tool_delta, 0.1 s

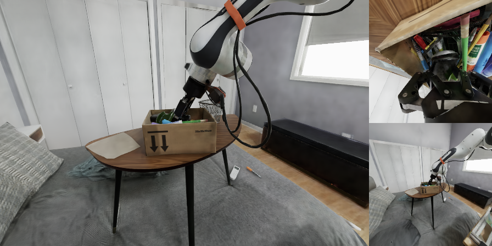R -32 180 602, -48 86 14, -27 0 -96, 58. Camera 261, -1 31 95, 100 3 0

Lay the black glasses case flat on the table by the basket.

R504498490499500498459
